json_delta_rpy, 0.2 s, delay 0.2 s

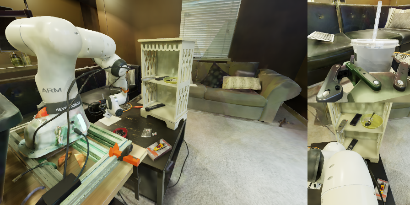R 522 480 151, 32 94 -15, 95 -32 -1, 79. Camera -204 -507 674, 79 45 -41, 49 -87 0

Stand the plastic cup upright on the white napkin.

{"arm": {"position": {"x": 1.2, "y": -1.5, "z": -8.1}, "rotation": {"roll": 0.5, "pitch": -0.2, "yaw": -0.1}}}
